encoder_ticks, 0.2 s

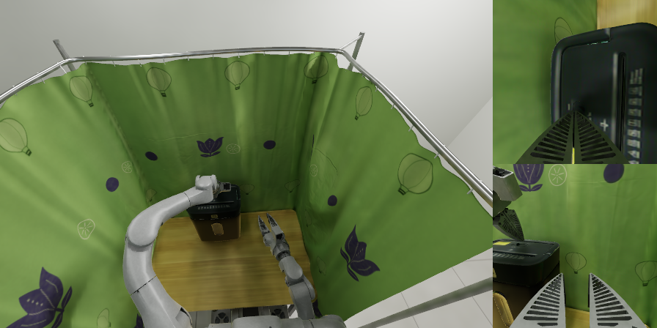R joints -93 -4 -14 -159 -3 -59 2, 522 -94 419, 94 24 -24, 24 -97 0, 38. L joints -52 33 125 -93 -43 46 -37, 702 164 427, 51 0 -86, -86 0 -51, 0. Camera -51 27 1428, 69 -4 -72, -6 -100 -1
993,2001,1891,243,2016,1373,2069,38,1453,2425,3471,984,1554,2570,1629,0

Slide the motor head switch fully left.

993,2001,1891,243,2016,1373,2069,40,1469,2426,3459,987,1559,2578,1632,0
